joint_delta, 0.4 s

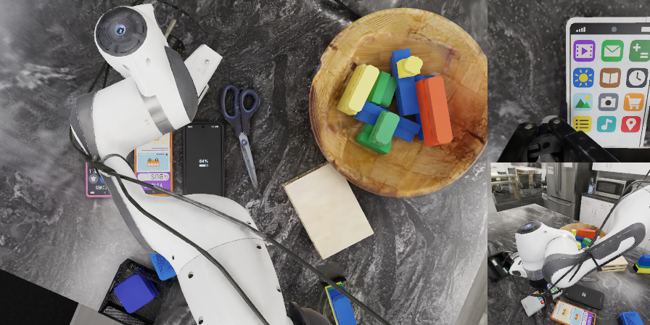R joints 21 43 16 -78 -13 118 -35, 614 393 11, -1 -1 -100, -95 30 1, 76. Camera 499 204 972, -1 -1 -100, 25 -97 0

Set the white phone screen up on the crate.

R450369508350527532510460
